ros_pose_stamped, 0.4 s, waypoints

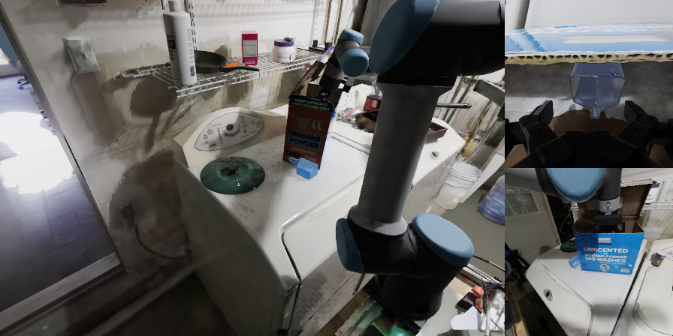R 575 -266 179, 25 8 -97, -45 89 -5, 84. Camera -19 537 558, 64 -51 -57, -61 -79 2
pose: {position: {x: 0.5753, y: -0.2659, z: 0.1792}, orientation: {x: -0.234, y: 0.963, z: 0.007, w: 0.132}}
gripper: {position: 0.0845}

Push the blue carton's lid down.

pose: {position: {x: 0.5734, y: -0.2659, z: 0.2093}, orientation: {x: -0.233, y: 0.963, z: 0.000, w: 0.133}}
